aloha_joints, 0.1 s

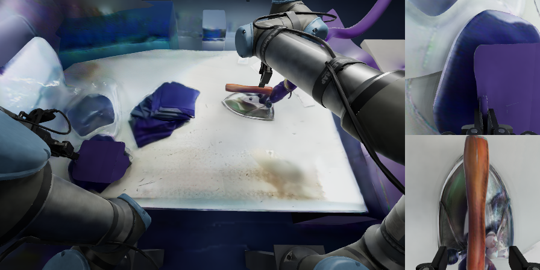R joints -71 -116 -82 -73 89 -64, 663 -219 165, 0 0 -100, 99 -13 0, 70. L joints -36 -92 -125 -71 80 56, 348 484 87, -1 -34 -94, 0 -94 34, 9. Camera 76 2 746, 49 2 -87, 2 -100 -1
[-0.624, -1.599, -2.174, -1.235, 1.404, 0.981, 0.10, -1.246, -2.027, -1.436, -1.276, 1.559, -1.108, 0.80]

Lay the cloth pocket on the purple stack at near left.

[-0.613, -1.616, -2.166, -1.226, 1.408, 0.991, 0.00, -1.246, -2.027, -1.436, -1.276, 1.559, -1.108, 0.80]
